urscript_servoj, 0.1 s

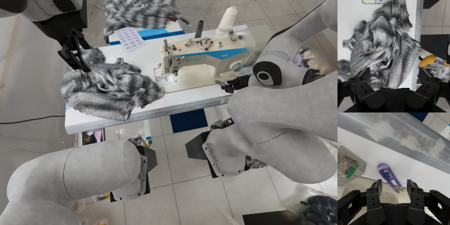R joints -66 8 31 -163 101 152 -27, 297 -361 27, 49 29 -82, -48 88 3, 44. L joints 1 -40 0 -152 0 113 45, 340 234 320, 3 0 -100, -100 -1 -3, 85. Camera -6 34 660, 31 -6 -95, -20 -98 0
servoj([-1.1491, 0.1441, 0.5365, -2.8496, 1.7578, 2.6544, -0.4743]) # right
rq_move(122) # right
servoj([0.0105, -0.7048, -0.0005, -2.6582, -0.0053, 1.9782, 0.7925]) # left
rq_move(0) # left

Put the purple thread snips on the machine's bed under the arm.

servoj([-1.1449, 0.1650, 0.5346, -2.8328, 1.7907, 2.6752, -0.5152]) # right
rq_move(121) # right
